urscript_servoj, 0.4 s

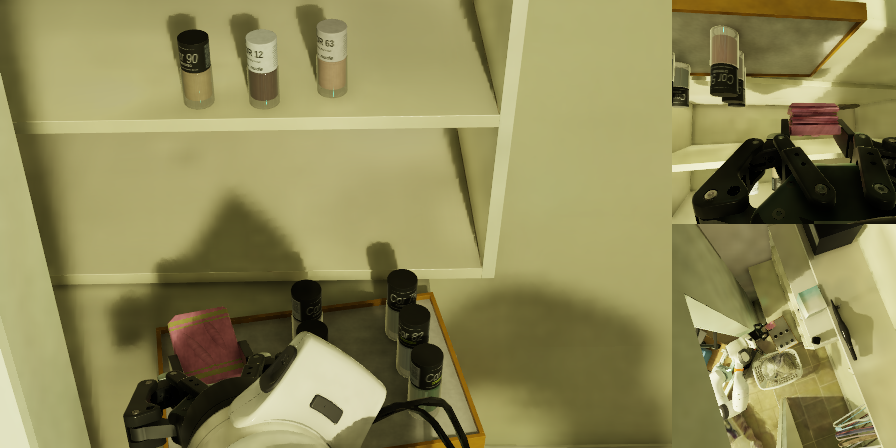R joints -17 65 115 -124 -113 124 67, 636 -231 925, 83 -39 -40, 44 90 2, 48. Camera 169 65 1504, 57 -52 -63, -68 -74 -1
servoj([-0.2953, 1.1319, 2.0098, -2.1582, -1.9670, 2.1567, 1.1777])
rq_move(114)

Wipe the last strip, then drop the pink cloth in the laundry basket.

servoj([-0.3030, 1.1348, 2.0188, -2.1544, -1.9359, 2.1468, 1.1309])
rq_move(230)
